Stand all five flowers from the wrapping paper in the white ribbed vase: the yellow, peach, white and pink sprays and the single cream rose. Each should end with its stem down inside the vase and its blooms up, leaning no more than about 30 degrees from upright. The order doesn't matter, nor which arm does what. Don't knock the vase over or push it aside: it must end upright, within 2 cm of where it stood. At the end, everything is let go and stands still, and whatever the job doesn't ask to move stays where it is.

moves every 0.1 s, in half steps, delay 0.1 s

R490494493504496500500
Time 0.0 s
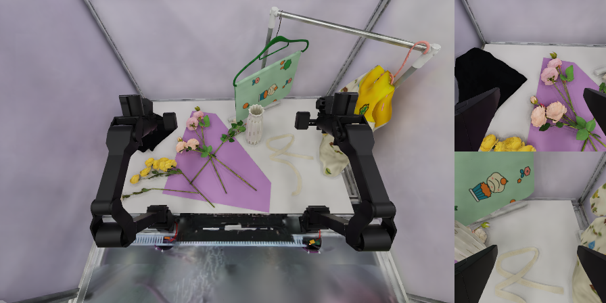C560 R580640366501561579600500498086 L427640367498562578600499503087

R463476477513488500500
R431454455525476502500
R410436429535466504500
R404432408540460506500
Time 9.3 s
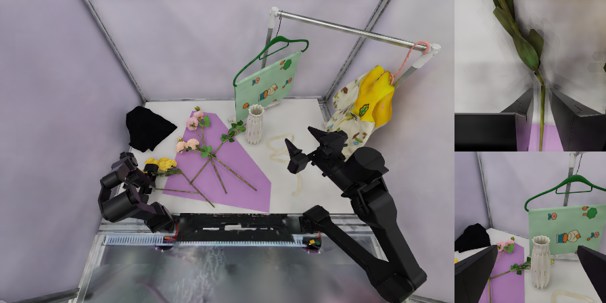C560 R550617330451511587587501549086 L405713318507600497511502599016

L499496498
L500498500
hold
hold
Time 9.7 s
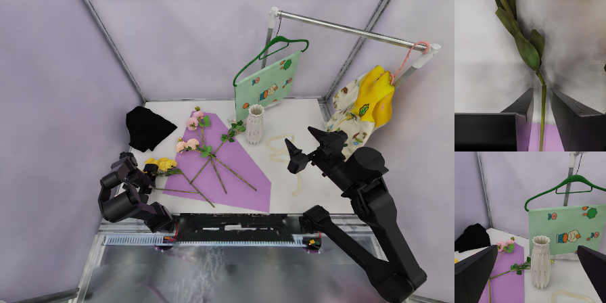C560 R550617330451511587587501549086 L405713318507600497511503599016

L500500500501500502483
L500500500501500502483
hold
hold
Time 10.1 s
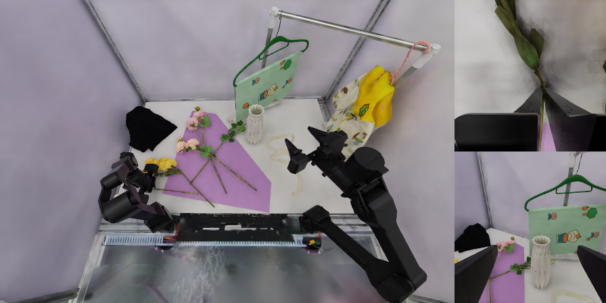C560 R550617330451511587587501549086 L406713318506600497511502599002

hold
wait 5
L498492501
L498484501502500504498
L496470502501500513498
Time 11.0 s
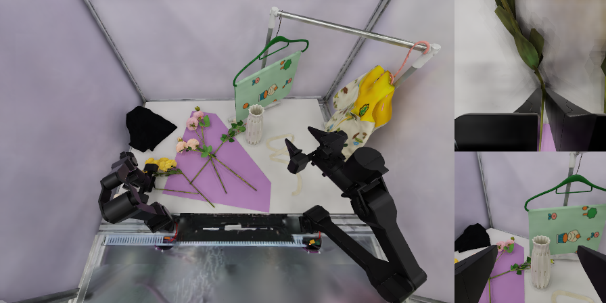C560 R550617330451511587587501549086 L405712318506600498511502599002

L496462500501500517498
L494448501502500523498
L494440501504500527498
L495424503504500531498
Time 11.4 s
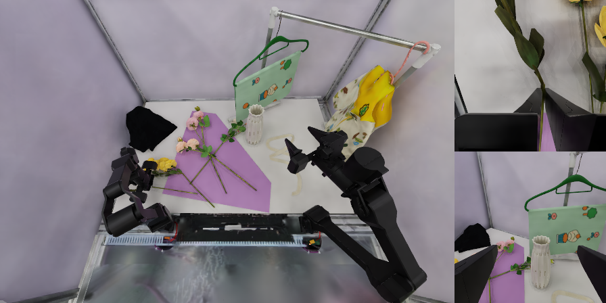C560 R550617330451511587587501549086 L405704318493600499511502599002

L495414503504500533498
L511402515506506522498
L526396523508510507498
L547400540513516500498
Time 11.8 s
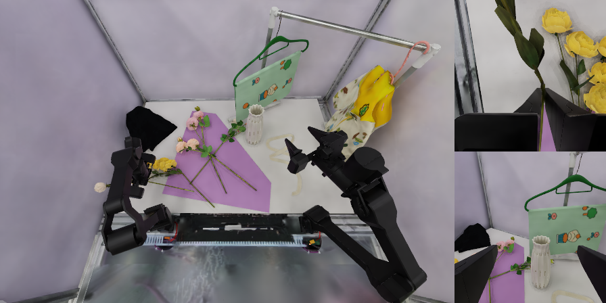C560 R550617330451511587587501549086 L405686320475597502513501599002

L559410546515520500498
L572420550520526500498
L576426551519528498498
L581430551521530497498
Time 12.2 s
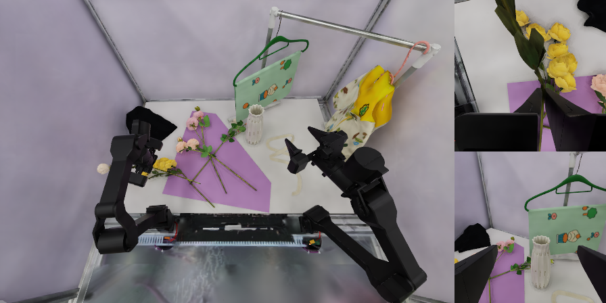C560 R550617330451511587587501549086 L418669329477596517529490595002

L581432551524530495498
L580436549526530494498
L576438549524530495498
L572440546524532495498
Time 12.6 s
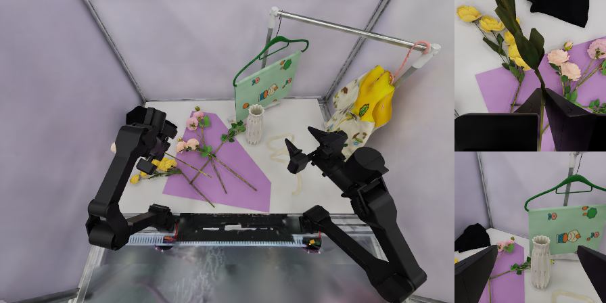C560 R550617330451511587587501549086 L434656339486592537547474584002

L569444545526532494498
L569446545527530496498
L569446545527530496498
L568446541527530496498
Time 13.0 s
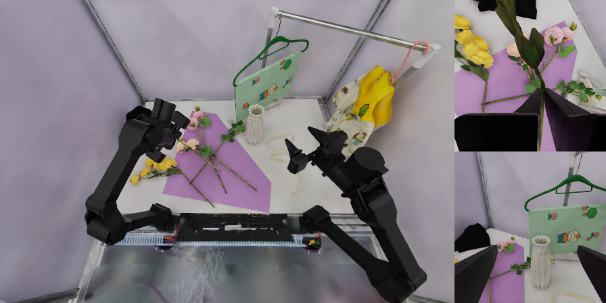C560 R550617330451511587587501549086 L450643349500583556564457564002

L568446541528530498498
L569446539529528500498
L569446539530528499498
L568446537530528499498
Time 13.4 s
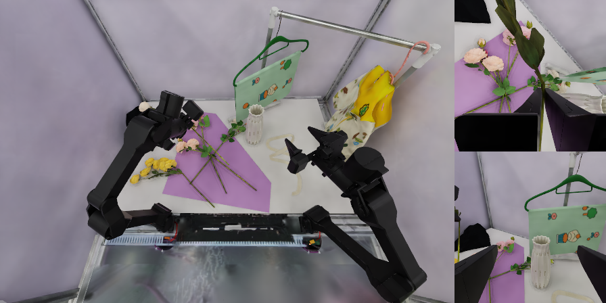C560 R550617330451511587587501549086 L462634356512572569573447543002

L568444537530528499498
L571444533531526501498
L572444533532526503498
L572444533533524505498
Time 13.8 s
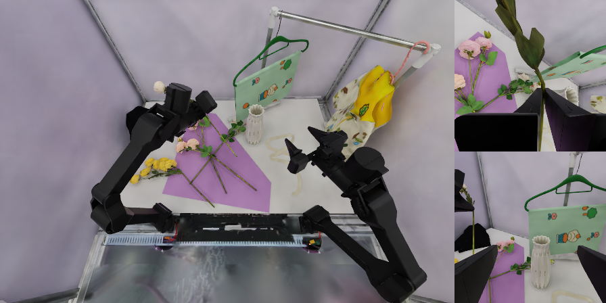C560 R550617330451511587587501549086 L476624363526556579579440516002

L571444533533522505498
L572446531535522504498
L572444531535522504498
L571448529535520508498
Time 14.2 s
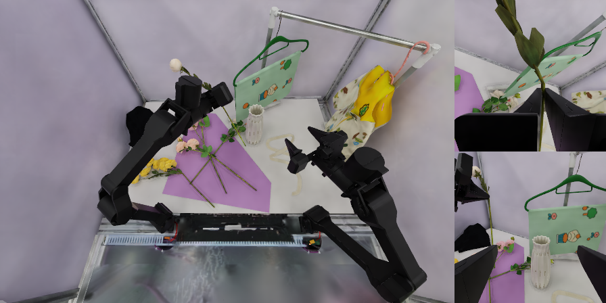C560 R550617330451511587587501549086 L490613370538537585581442489002

L569446525536518507498
L566452522536516507498
L560454521537516509498
L554458517536516512498
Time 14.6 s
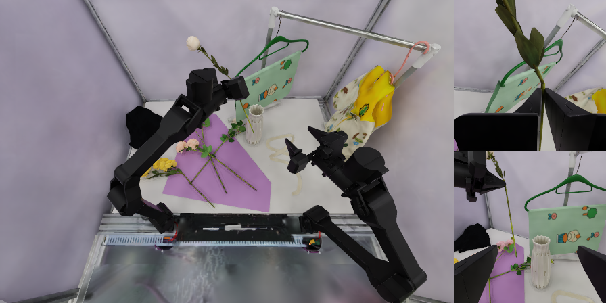C560 R550617330451511587587501549086 L503604375547518586581452466002

L551462516536514512498
L545468512536512512498
L540472510537512514498
L535478508537512514498
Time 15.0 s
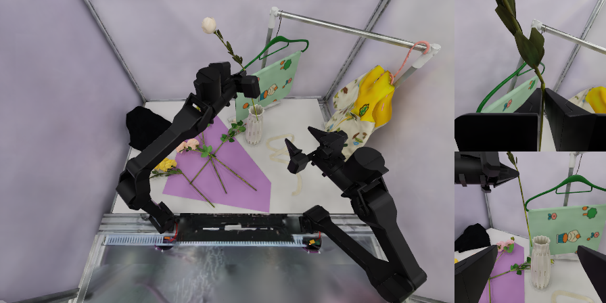C560 R550617330451511587587501549086 L513597378555501583580470448002

L530480508537512514498
L520488506527508512498
L512494503519506509498
L508496503514504507498
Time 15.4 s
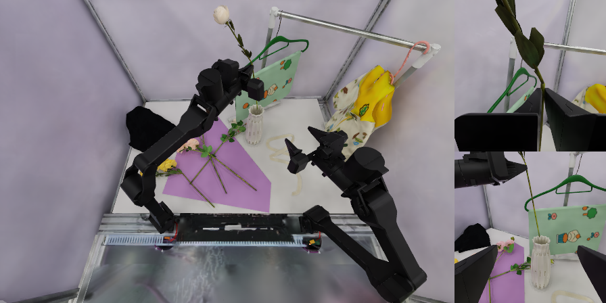C560 R550617330451511587587501549086 L518594380562488578577489437002

L509496500514504507498
L506496499513504505498
L504500500509502505498
L503500501506502504498
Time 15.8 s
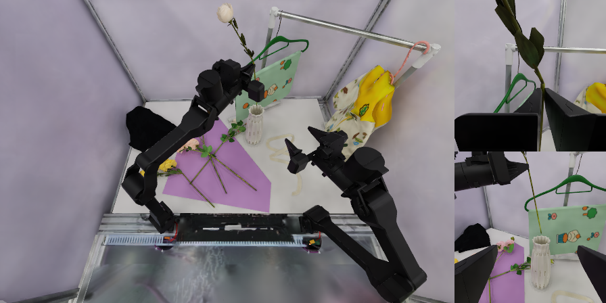C560 R550617330451511587587501549086 L519593380564483575576498435002

hold
hold
hold
hold
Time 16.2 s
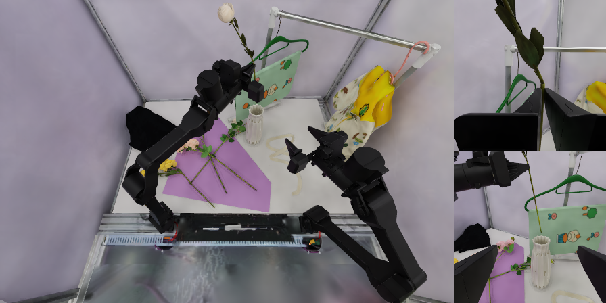C560 R550617330451511587587501549086 L519593381565483574575500434002

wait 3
L502510495
L502520490499502503498
L503528492
L501530497
L500528500
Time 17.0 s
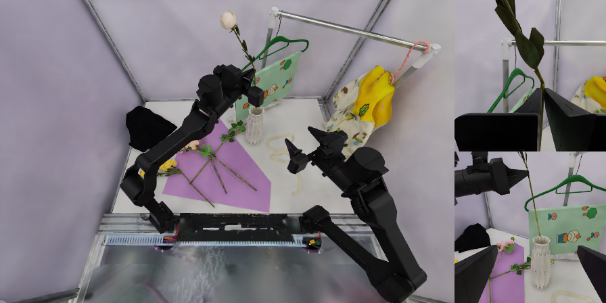C560 R550617330451511587587501549086 L520598379566484574575500434002

L499528498
L500528500
L500528500
L500526500
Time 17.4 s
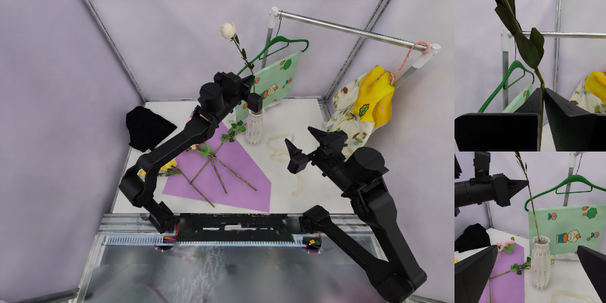C560 R550617330451511587587501549086 L520604379566484574575500434002

L501524502
L504526505498500501498
L505530506
L505530506
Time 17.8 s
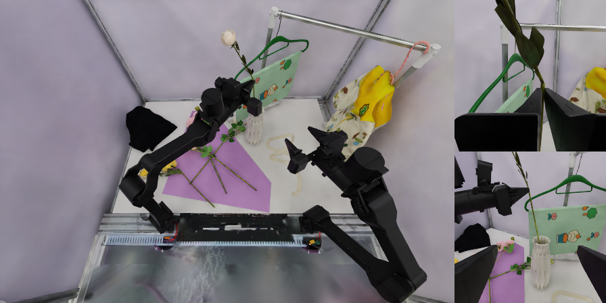C560 R550617330451511587587501549086 L520609380566485574575500434002

L505530506
L505528506
L504524505
L507526506498500501498
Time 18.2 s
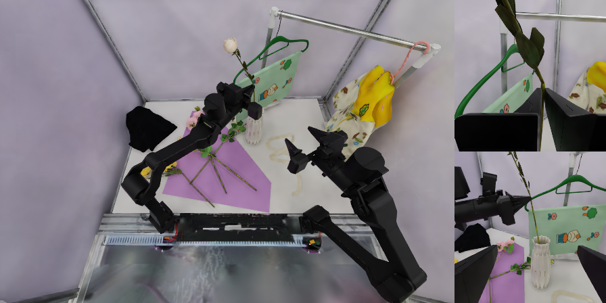C560 R550617330451511587587501549086 L521615381566485574575500434002

L508528507496500502498
L509530509497500503498
L508528507497500503498
L508528507
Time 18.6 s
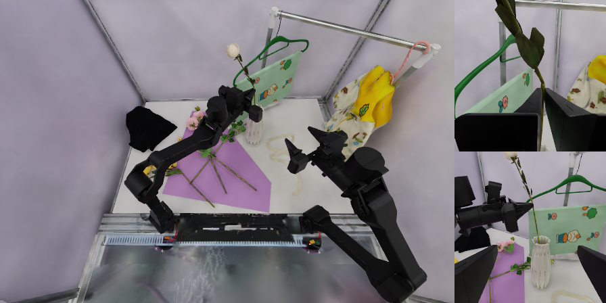C560 R550617330451511587587501549086 L522620382566487574575500434002

L508528507496500502498
L508526507
L508524507497500503498
L509526509497500503498
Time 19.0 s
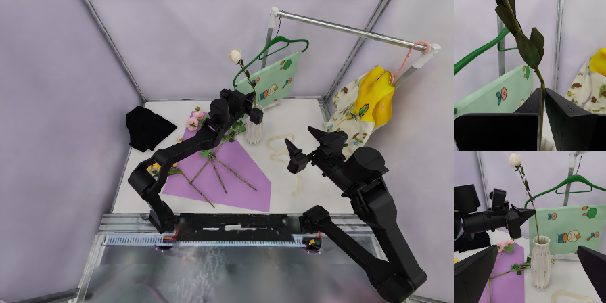C560 R550617330451511587587501549086 L524626384566490574575500434002

L509526509497500503498
L509528509495500504498
L510526507495500504498
L510526507497500503498
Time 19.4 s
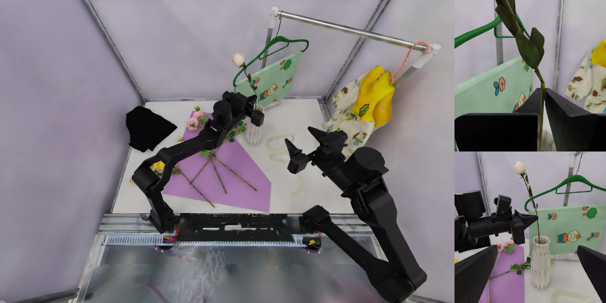C560 R550617330451511587587501549086 L525631385566494574575501433002

L508524507497500503498
L510524508496500506498
L517522508495500509498
L518520509494502511498
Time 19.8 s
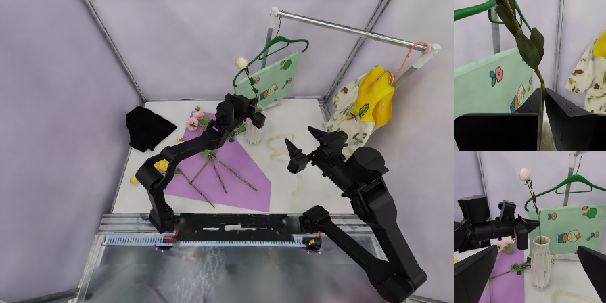C560 R550617330451511587587501549086 L527637387567498575575502433002

L516520510494502511498
L513520509495500509498
L513518505496500506498
L511514506496500506498
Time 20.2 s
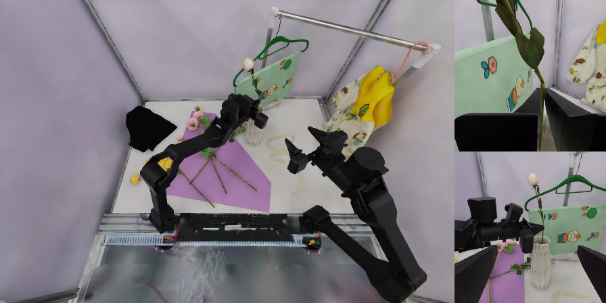C560 R550617330451511587587501549086 L530641388567506574574504433002

L509510505496502506498
L509512505497502508498
L509512505499500507498
L506510504498500505498
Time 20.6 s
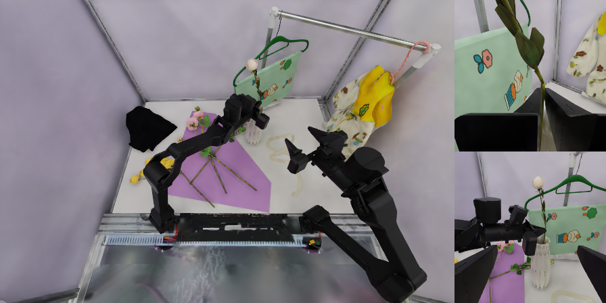C560 R550617330451511587587501549086 L532644389567511573573507432002

L505510502497500503498
L506510504497500503498
L506508504498500505498
L505506502498502505498
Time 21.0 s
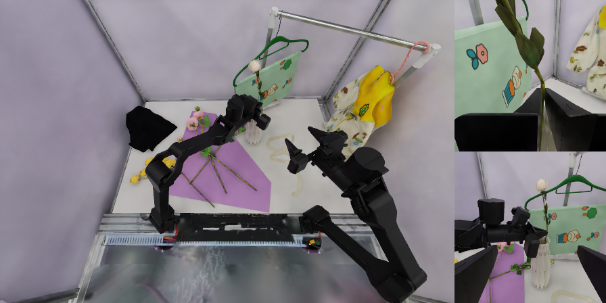C560 R550617330451511587587501549086 L533646390567514573573508432002

L505506502
L505506502497500503498
L507510501
L505508502498500505498
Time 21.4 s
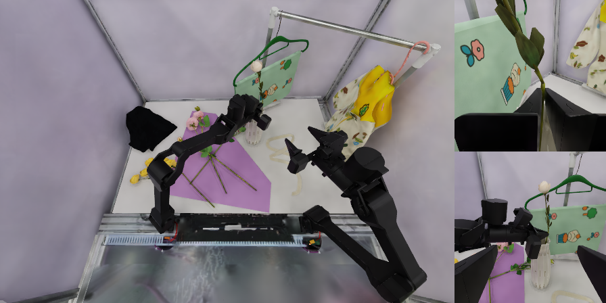C560 R550617330451511587587501549086 L534647390567517572572509431002

L505508502
L503506503497500503498
L505508502497500503498
L505508502497502503498
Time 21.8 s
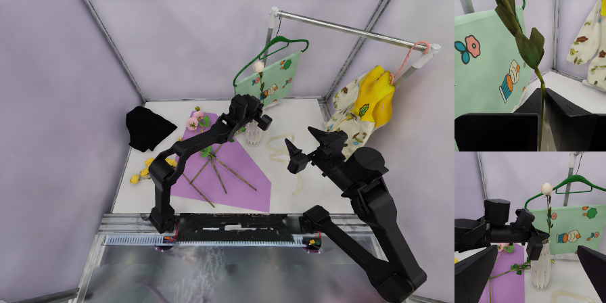C560 R550617330451511587587501549086 L534649390567520572572510431002

L503506501
hold
hold
hold
